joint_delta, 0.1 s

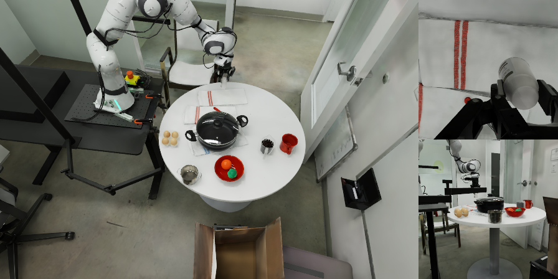R joints 34 40 -10 -104 9 143 92, 591 260 146, 0 -1 -100, 96 29 -1, 37. Camera 607 -929 1171, -5 57 -82, 99 10 1

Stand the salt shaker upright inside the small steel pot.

R480433495421503513470463
